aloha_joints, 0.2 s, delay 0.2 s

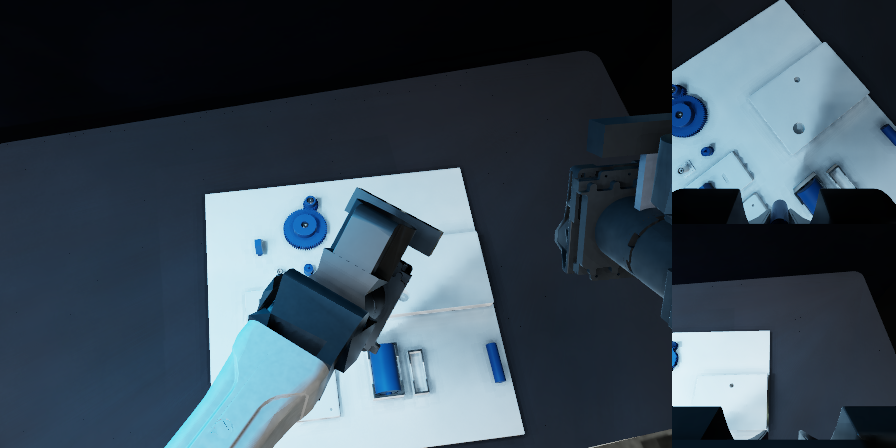R joints -9 73 71 -43 -1 -1, 328 -298 222, 70 -9 -71, -13 -99 0, 26. L joints -45 113 96 -43 0 0, 325 -70 113, 35 -34 -87, -70 -71 0, 13. Camera 152 -4 769, 41 -10 -91, -23 -97 0
[-0.784, 1.978, 1.671, -0.756, 0.001, 0.002, 0.18, -0.154, 1.277, 1.246, -0.756, -0.017, -0.013, 0.36]

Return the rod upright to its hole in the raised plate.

[-0.819, 2.370, 2.295, -1.085, -0.002, 0.002, 0.00, -0.154, 1.277, 1.246, -0.756, -0.017, -0.013, 0.35]
